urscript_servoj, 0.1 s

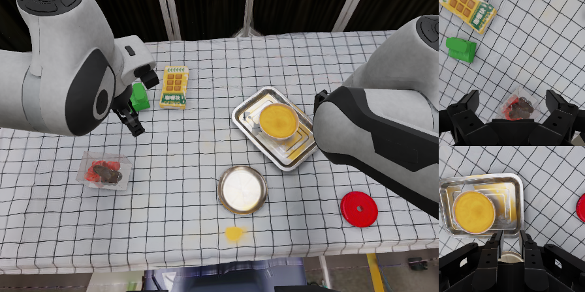R joints 9 -17 -9 -153 1 143 9, 427 -242 204, 11 6 -99, -81 -57 -12, 22. L joints 5 -12 -13 -143 1 136 4, 463 199 229, 8 5 -100, -84 -54 -10, 85. Camera 158 4 779, 38 -1 -93, -3 -100 0
servoj([0.1599, -0.2901, -0.1653, -2.6752, 0.0242, 2.4915, 0.1502]) # right
rq_move(189) # right
servoj([0.0896, -0.2050, -0.2207, -2.5019, 0.0204, 2.3748, 0.0717]) # left
rq_move(0) # left

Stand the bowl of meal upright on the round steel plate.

servoj([0.2244, -0.1279, -0.2287, -2.6061, 0.1473, 2.5829, -0.1189]) # right
rq_move(190) # right
servoj([0.1099, -0.0289, -0.2631, -2.3836, 0.1240, 2.4185, -0.1901]) # left
